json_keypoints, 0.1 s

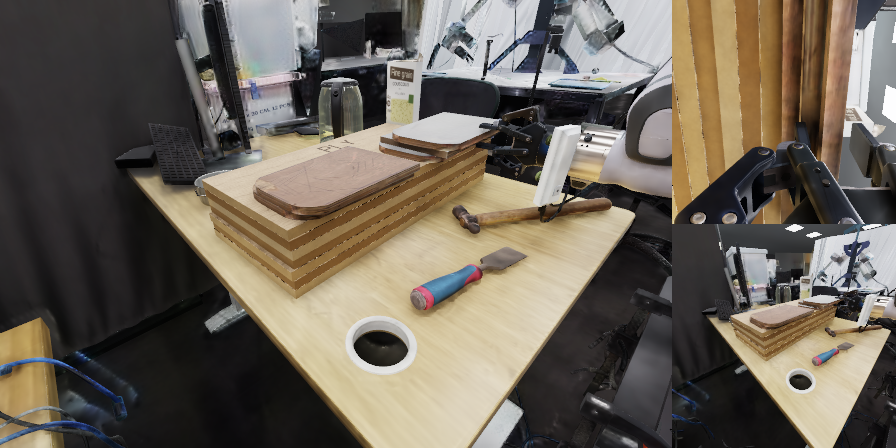R 521 -144 160, 100 10 0, 0 0 100, 37. Camera 164 513 357, 70 -51 -50, -61 -79 -4
{"arm": {"points": [401.7, -155.9, 160.3, 521.1, -144.2, 131.7, 521.1, -144.4, 189.0]}}

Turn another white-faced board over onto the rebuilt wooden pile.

{"arm": {"points": [400.1, -155.7, 161.4, 519.5, -144.1, 151.3, 519.6, -144.1, 171.3]}}
